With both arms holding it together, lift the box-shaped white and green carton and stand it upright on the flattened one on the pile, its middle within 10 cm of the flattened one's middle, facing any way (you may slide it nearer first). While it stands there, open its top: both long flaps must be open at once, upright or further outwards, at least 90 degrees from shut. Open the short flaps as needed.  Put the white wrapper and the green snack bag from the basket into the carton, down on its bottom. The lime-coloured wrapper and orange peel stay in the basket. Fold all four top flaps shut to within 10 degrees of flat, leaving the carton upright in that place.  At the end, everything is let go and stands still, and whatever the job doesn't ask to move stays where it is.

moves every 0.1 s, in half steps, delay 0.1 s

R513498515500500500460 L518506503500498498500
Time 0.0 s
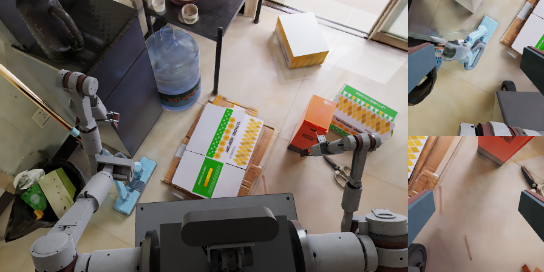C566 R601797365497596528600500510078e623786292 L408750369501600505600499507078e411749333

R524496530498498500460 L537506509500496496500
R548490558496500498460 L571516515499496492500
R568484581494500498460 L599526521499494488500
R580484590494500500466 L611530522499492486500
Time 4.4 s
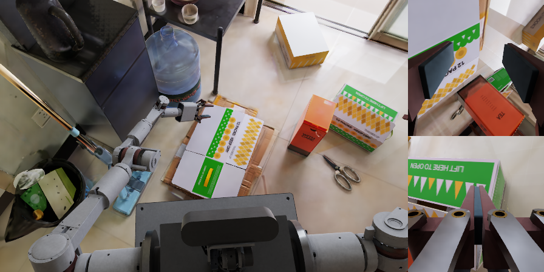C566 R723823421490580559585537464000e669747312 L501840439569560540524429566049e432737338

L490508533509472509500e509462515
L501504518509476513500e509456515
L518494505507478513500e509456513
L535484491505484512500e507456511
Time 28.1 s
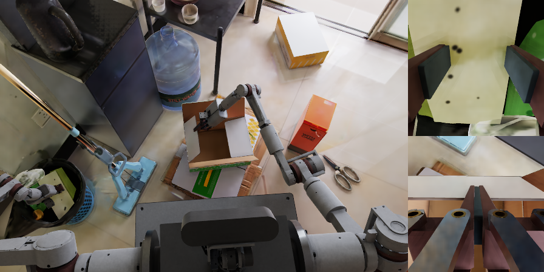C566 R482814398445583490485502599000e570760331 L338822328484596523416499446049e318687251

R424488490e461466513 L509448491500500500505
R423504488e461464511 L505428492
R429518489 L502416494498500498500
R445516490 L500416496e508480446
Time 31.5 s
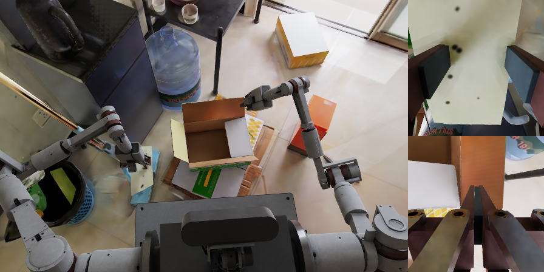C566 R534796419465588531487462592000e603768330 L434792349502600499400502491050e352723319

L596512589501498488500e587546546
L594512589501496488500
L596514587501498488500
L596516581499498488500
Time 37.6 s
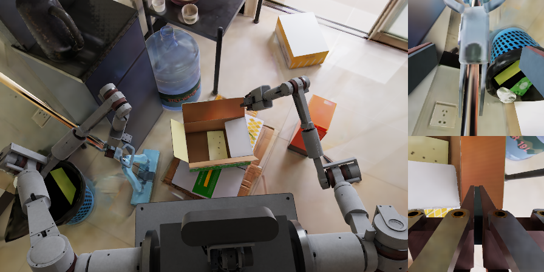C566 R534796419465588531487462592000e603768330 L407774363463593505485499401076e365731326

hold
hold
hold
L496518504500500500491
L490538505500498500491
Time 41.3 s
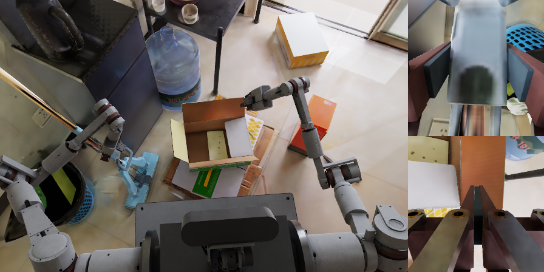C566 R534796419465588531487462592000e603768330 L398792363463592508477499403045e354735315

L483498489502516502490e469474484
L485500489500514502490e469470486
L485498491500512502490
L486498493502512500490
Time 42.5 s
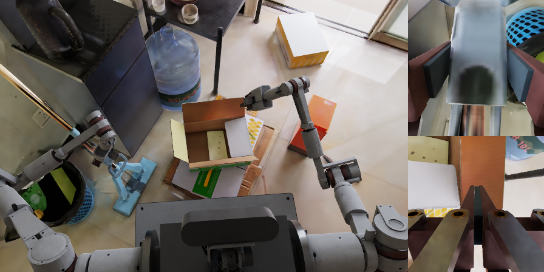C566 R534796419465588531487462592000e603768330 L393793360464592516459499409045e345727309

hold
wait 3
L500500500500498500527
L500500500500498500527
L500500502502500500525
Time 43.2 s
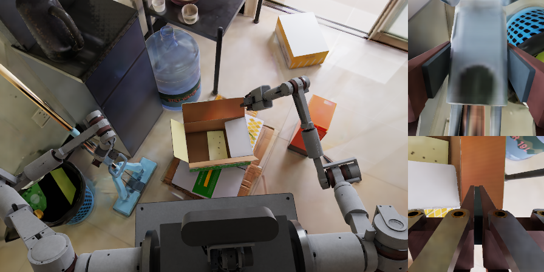C566 R534796419465588531487462592000e603768330 L393793360464592515459499409063e345727309

L500500500502500500508
hold
hold
hold
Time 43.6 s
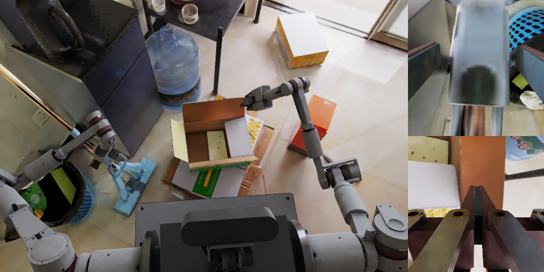C566 R534796419465588531487462592000e603768330 L393793360464592516460500409071e345727310

L502498500
L502496500
L506486496
L510474495
L519454493500502500507
L525438490498502500507
L523442482494510496505
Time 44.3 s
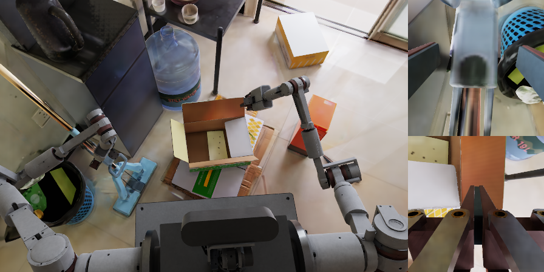C566 R534796419465588531487462592000e603768330 L395786358463592515459499409074e345725311

L520452473493520491500
L507474464487530489500
L499492458481538485500
L494500451479540482500
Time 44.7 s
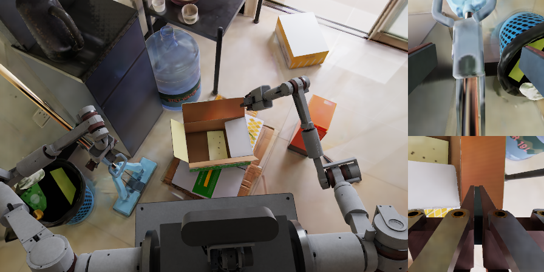C566 R534796419465588531487462592000e603768330 L399778350475596512439494421076e341720308

L492502451479540484500
L488506449477540484500
L484508451479538482500
L458520447481532487500
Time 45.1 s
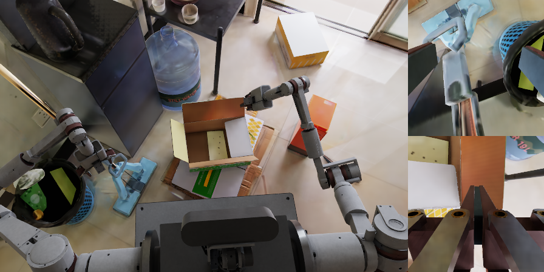C566 R534796419465588531487462592000e603768330 L398779339491600501416493446076e331714294

L438534443483528487500
L418544440485520489500
L398552436487514491500
L396546448494504496500e468422387
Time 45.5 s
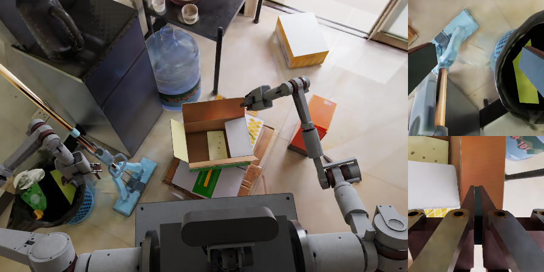C566 R534796419465588531487462592000e603768330 L385786329499600492408497462076e322706277

L394538462502496502500
L396528474512486507500
L397520486520478507500
L395518484519476509500
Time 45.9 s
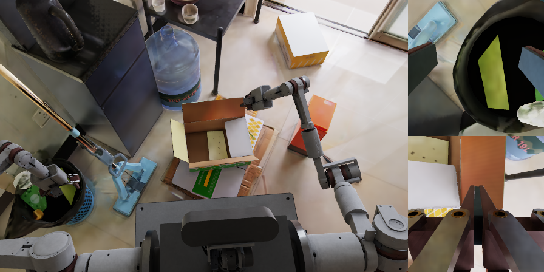C566 R534796419465588531487462592000e603768330 L363793323500600498410499457076e318690255

L393518484521474512500
L397518486521476510500
L397518486519476509500e515458437
L403518485517478509500e514474447
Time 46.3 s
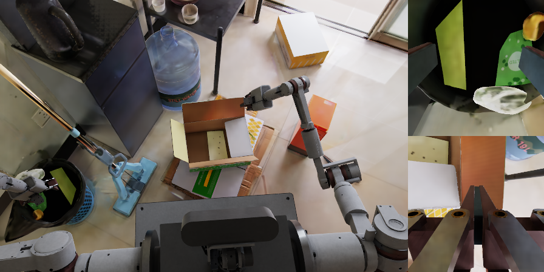C566 R534796419465588531487462592000e603768330 L341798321492599514419501441076e320675239

L412514494520480507500
L436510491514484505500
L465506491506492502500
L486502497
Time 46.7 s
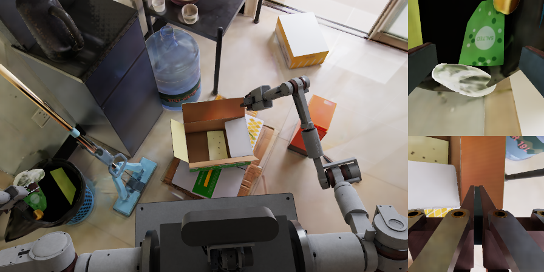C566 R534796419465588531487462592000e603768330 L325800320484596524427505432076e323671232

L498502498
hold
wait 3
L496518504
L491538509
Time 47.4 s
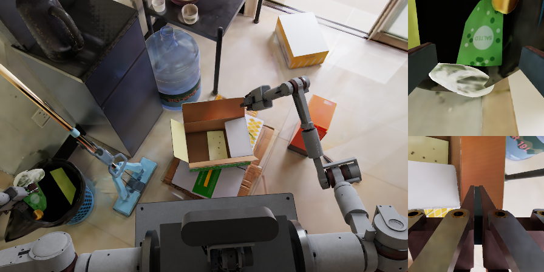C566 R534796419465588531487462592000e603768330 L324801320484596524428506431076e322671232

L489562513
L485576515
L489564511
L495548508
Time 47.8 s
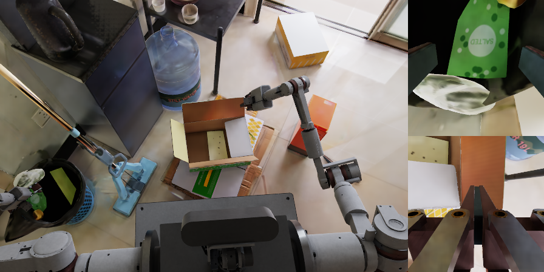C566 R534796419465588531487462592000e603768330 L321814323484596525428506431076e320677240

L495538510
L495532508
L498520504500500500495
L500510500500500500495
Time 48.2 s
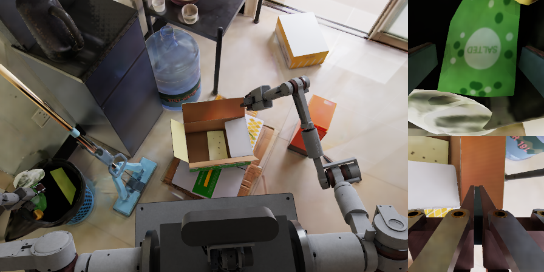C566 R534796419465588531487462592000e603768330 L320821325484596524428506431076e319681245

L500502500500500500495
L500500500500500500490
L500500500500500500490
L500500500500500500490
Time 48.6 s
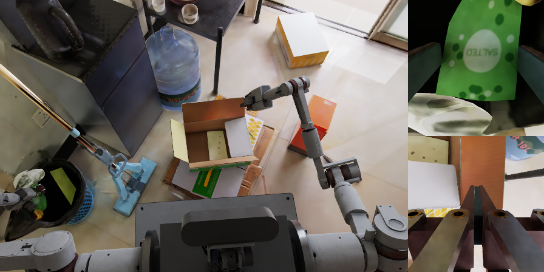C566 R534796419465588531487462592000e603768330 L320822325484596524428506431067e319682245

L502490498500500500490
L504480496500500500490
L505464490500500500490
L507452488500500500490
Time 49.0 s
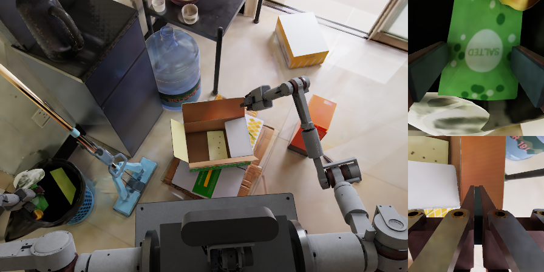C566 R534796419465588531487462592000e603768330 L320820323484596524428505431059e319680243

L507434490500500500495
L505422492500500500495
L500414496502500500495
L498414498502500502505e514482443
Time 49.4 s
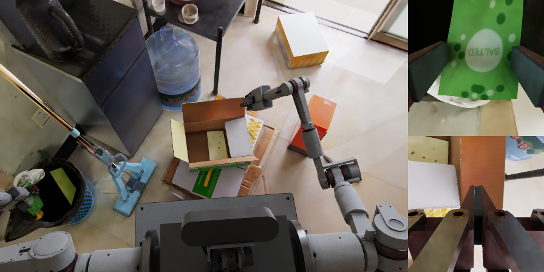C566 R534796419465588531487462592000e603768330 L322803321484596523428505431059e321673234

L500446500e509496465
L501474508
L500492502
hold
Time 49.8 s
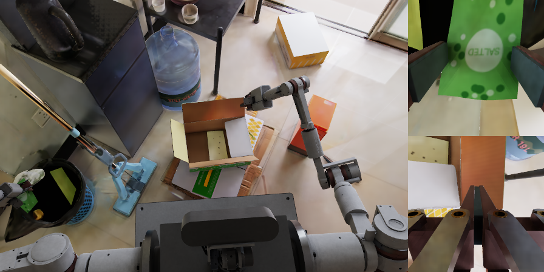C566 R534796419465588531487462592000e603768330 L322796321483596524428505431059e323671229

hold
hold
L520498497494504498500
L540496497490508495500
L576492498482518493500
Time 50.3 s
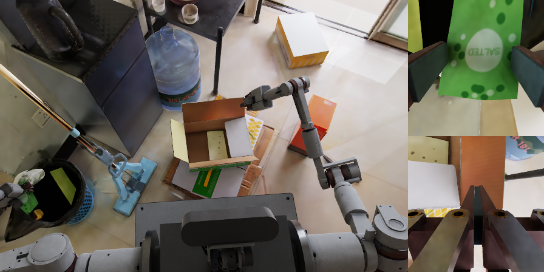C566 R534796419465588531487462592000e603768330 L324795320485597521427503432059e323672230

L607490496475526490500
L624488499473528488500
L628488499473528486500
L632486500471530486500
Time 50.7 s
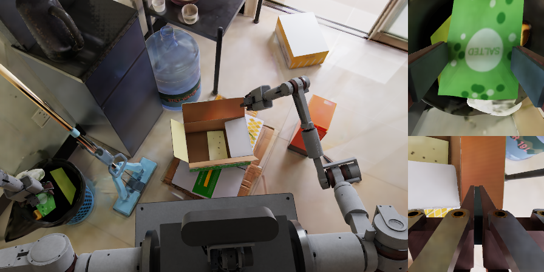C566 R534796419465588531487462592000e603768330 L347793318495600503416497446059e320680242

L632486500471532488500
L634490502477532488500
L634490502479530488500
L634492502485530489500
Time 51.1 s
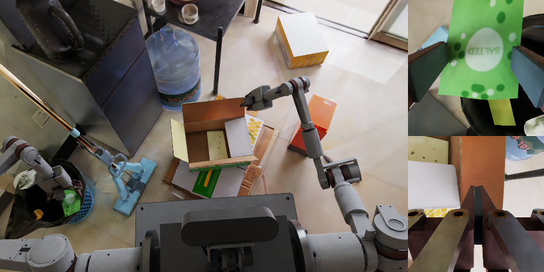C566 R534796419465588531487462592000e603768330 L375791317502598482406496467059e319695265

L634494506493528491500
L627496519498524494500
L626498533504520496500
L617500551510512499500
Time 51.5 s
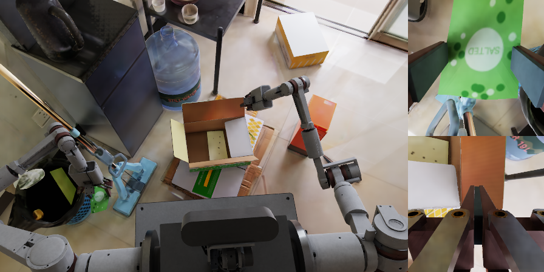C566 R534796419465588531487462592000e603768330 L402789320504597477401500485059e328709290

L613502567516508499500
L611504574516506501500
L611504574516506501500e597554595
L602506580514502503500e600552584
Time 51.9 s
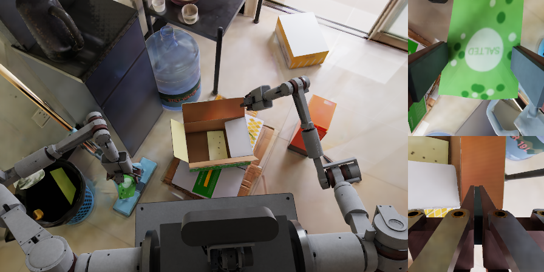C566 R534796419465588531487462592000e603768330 L426790334502599488400500490059e344718312

L600508586510502503500
L592510591508500503500
L589510597508500505500
L587512597506500504500e616530553
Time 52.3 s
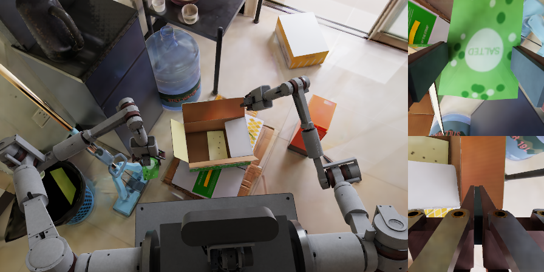C566 R534796419465588531487462592000e603768330 L445792354499600496401498490059e366726328

L587512599506500504500e619532545
L594516583506498504500
L595518569506498506500
L598524555508498507500
